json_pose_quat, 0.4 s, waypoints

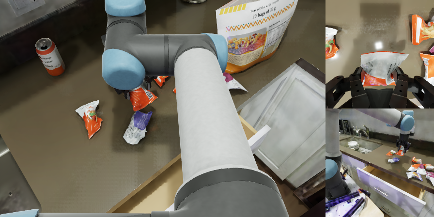R 566 -148 111, 0 0 -100, 0 -100 0, 51. Camera 137 1 746, 46 -24 -85, -48 -88 -1
{"arm": {"position": [0.566, -0.148, 0.111], "rotation": [0.002, -1.000, 0.000, 0.002], "gripper": 0.051}}

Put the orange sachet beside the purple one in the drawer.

{"arm": {"position": [0.489, -0.203, 0.082], "rotation": [0.002, -0.973, 0.230, 0.002], "gripper": 0.011}}
